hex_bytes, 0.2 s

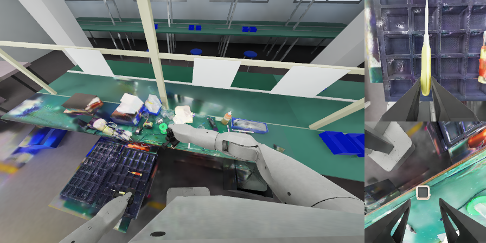R -87 840 338, -6 100 -7, -75 0 66, 61. L -423 983 -33, -37 92 8, 23 1 97, 22. Base. Camera 896, -1 83 56, 100 1 0

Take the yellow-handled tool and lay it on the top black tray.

80D80F7FC7FB8017F65037FE80E7FB800800800E86800800800
